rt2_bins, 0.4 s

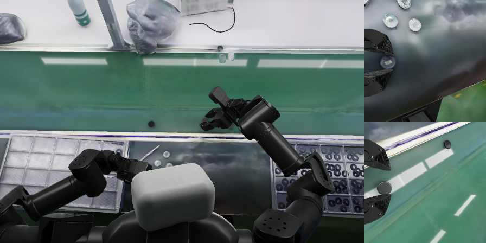R 501 -103 30, 20 54 -82, 85 -51 -13, 44. L 244 110 12, -13 -48 -86, -96 26 0, 27. Camera 15 -37 1245, 37 2 -93, 2 -100 -1

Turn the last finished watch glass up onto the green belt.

0 113 131 167 204 172 114 131 137 122 155 90 126 133 212
